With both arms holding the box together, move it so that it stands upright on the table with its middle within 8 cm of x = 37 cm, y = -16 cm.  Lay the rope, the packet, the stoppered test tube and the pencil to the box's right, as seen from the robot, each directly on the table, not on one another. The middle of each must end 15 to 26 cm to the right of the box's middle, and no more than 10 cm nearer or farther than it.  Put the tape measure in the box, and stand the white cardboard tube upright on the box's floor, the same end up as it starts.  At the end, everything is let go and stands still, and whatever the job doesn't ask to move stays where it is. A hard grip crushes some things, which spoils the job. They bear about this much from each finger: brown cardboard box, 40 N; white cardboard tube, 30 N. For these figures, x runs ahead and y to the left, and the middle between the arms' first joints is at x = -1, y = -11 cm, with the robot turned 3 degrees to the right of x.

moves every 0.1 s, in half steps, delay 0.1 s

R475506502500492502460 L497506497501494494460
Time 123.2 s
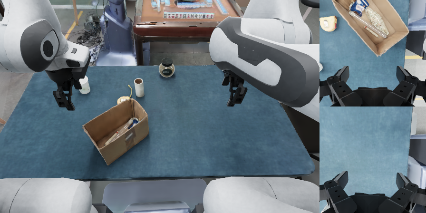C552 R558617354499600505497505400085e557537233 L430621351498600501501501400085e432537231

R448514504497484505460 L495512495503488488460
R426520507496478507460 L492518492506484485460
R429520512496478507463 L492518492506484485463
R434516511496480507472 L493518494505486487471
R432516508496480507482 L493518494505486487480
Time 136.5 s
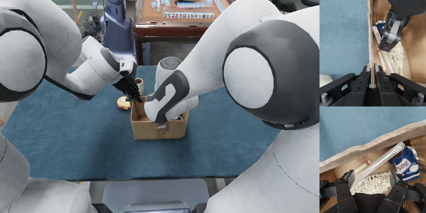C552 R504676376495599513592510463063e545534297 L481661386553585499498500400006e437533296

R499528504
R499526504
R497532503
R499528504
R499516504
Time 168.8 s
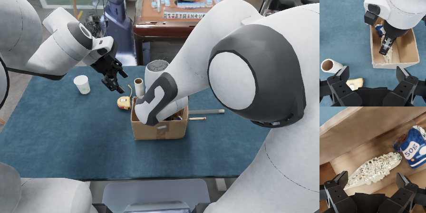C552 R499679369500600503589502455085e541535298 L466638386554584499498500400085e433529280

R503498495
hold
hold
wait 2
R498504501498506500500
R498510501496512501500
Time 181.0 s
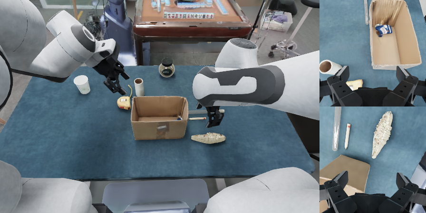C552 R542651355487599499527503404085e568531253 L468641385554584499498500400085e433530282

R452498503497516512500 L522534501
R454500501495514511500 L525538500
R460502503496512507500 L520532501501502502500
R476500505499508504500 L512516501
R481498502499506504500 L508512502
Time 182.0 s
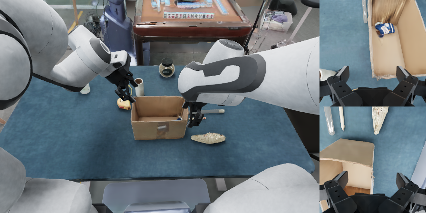C552 R527652356476597498509500400085e567530259 L476652386553585498497500400085e435531290

R484498500499506504500 L508514500
R492500500 L506508499
hold
hold
hold
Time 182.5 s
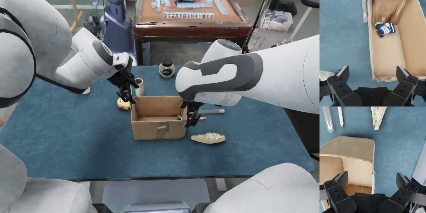C552 R525652356474597498507500400085e566530260 L477654386553585498497500400085e435532291

R494516499500500500460 L506512499500502500460
R490532500500502500460 L515526499500502500460
R486544499500502500460 L520538501500500500460
R487542501500502502460 L522538503502500500460
R494520501500500502460 L512520503500500500460
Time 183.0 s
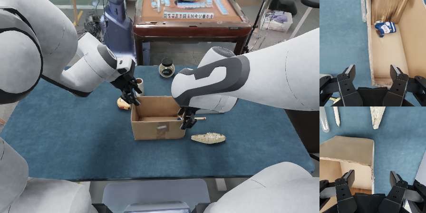C552 R523658355475597498505499400058e565529264 L480659385553585498496500400059e436533294

R500506502502500500460 L504504501500500500460
R500494502502500500460 L500498502500500500460
R500496498500500500466 L500498500500500500463
R500498498498500500476 L500500498500500500472
R500498498500500500485 L500500498500500500481
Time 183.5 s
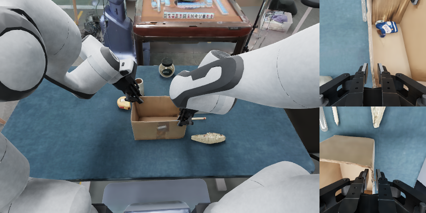C552 R522660355474597499505500400010e564529266 L481661386553585498496500400015e437534296

R498484501499500494495 L496494499499500494490
R494468501499500487495 L493488502499500487494
R488446499499500479495 L489480502499500479494
R485438501498500475495 L489476502498500475494
R484434500497500470495 L489480502499500471494
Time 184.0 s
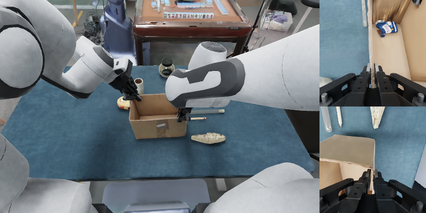C552 R520653355484599498505499400005e563529262 L479658386561579497496499400006e435534296

R481436502497500468495 L489486503499502469494
R479446503498500467495 L493496504498502467494
R479452503498500467495 L493502502498502467494
R478462505497500468495 L495506503499500469494
R478466505496500472495 L495506505500500473494
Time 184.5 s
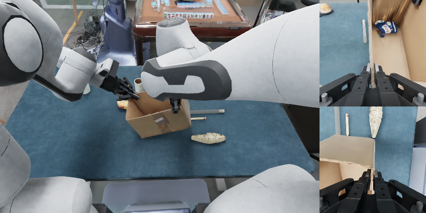C552 R514638356515599497504496400005e558529260 L477656385583556496496498400006e430536302

R485474503497500479495 L499506504499500479494
R487480503498500483495 L501504504500500484494
R498494501499500496495 L501502504501500496494
R504506501501500506495 L500500502501500506494
R515520499500500518495 L501496502502500519494
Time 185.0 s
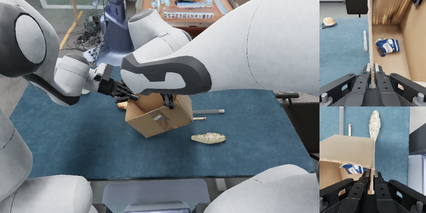C552 R512634356526597496503495400005e555529264 L476656386588547495496498400006e428538307

R519526496500500525495 L504494499502500525494
R524534495501500529495 L507496498503500530494
R524540495503498532495 L507498498503500532494
R521546497503498532495 L507504498501500531494
R519548496501498531495 L507506498501500529494
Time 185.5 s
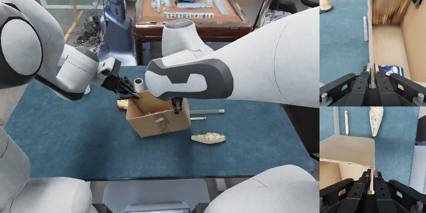C552 R517642356503600497504497400005e560529259 L478655386575566497496499400006e432535299

R515548497502500525495 L506512499502500525494
R511544498501500521495 L504516499501500521494
R506536499500500516495 L502516500500500516494
R504528501501498515495 L502512500501500515494
R504522501502500511495 L501508502502500511494
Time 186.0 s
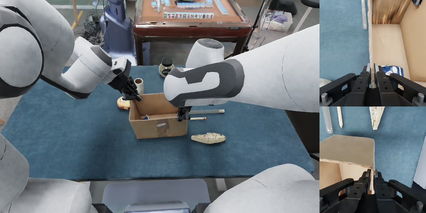C552 R521653355484599498505499400005e563529261 L480658385561579497496499400006e435533296

R502520499500500508495 L500508500502500509494
R502516500501500506495 L498508500500500508494
R501510502 L500506502501500506494
R502510500501500506495 L501504502501500506494
R502512500501500506495 L500506500501500506494
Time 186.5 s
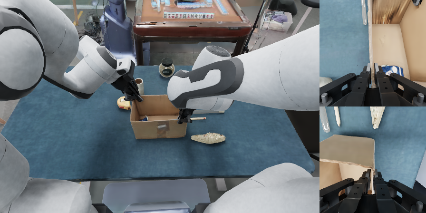C552 R522657355478598499504500400005e563529264 L481659385556583498496500400006e436533296

R502514500501498506495 L500508500501500506494
R502510500 L500506502
R500506500499500504495 L500502502501502504494
R500504500
hold
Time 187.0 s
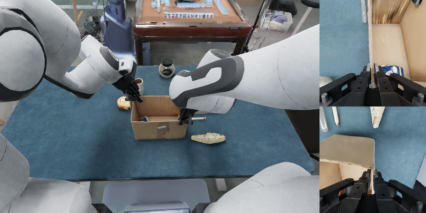C552 R522659355475597499505500400005e563529266 L481660385553584498496500400006e437533295

hold
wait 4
R502496500501500506495 L500488500501500506494
R506490499502500511495 L504476499500500510494
R511482498502500519495 L511454498502498519494
R513478497501500523495 L513446497501498523494
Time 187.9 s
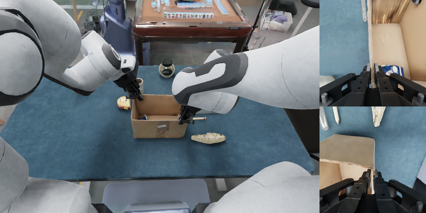C552 R523658356469595499505500400005e565529265 L482657386548587498495500400006e437533293

R511478497500500527495 L515440497500498527494
R509482496499500529495 L515442497499500529494
R509490498499500531495 L517448498499500531494
R509496498501498531495 L517454498501500531494
R506500499500498527495 L517464498500498527494
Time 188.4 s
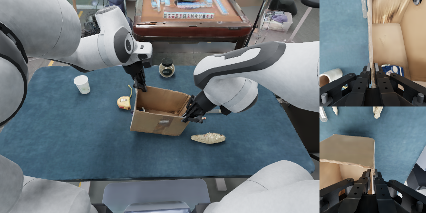C552 R526654355444583499504502400005e572530263 L487642386523597499495500400006e438530284

R504502499500500525495 L515470497500498525494
R502502500500500518495 L511478498500498518494
R502504500501500515495 L511482498500500516494
R500502500499500504495 L500498500499500504494
R498500501499500496495 L494506501499500496494
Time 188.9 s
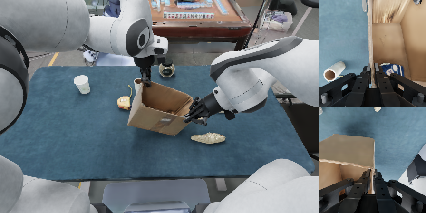C552 R527655355433574499504503400005e574530266 L490636385509600500496500400006e439530283

R496498499500500484495 L486520499498500483494
R494496499499500479495 L482524498499500479494
R495496497500500473495 L481532495498500475494
R495498497500500473495 L481534495498500473494
R495502497499500471495 L482542498499500471494
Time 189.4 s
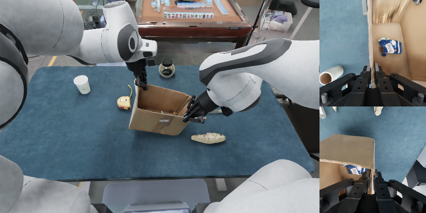C552 R526654356445584499505502400005e572530264 L486642386524597499496500400006e438530284

R493508496498500473495 L484546498499500471494
R494514499500500475495 L488546499500500475494
R494514499500502482495 L492540500500500482494
R498512500499502485495 L496530501501500486494
R500510500499500487495 L498524501501500488494
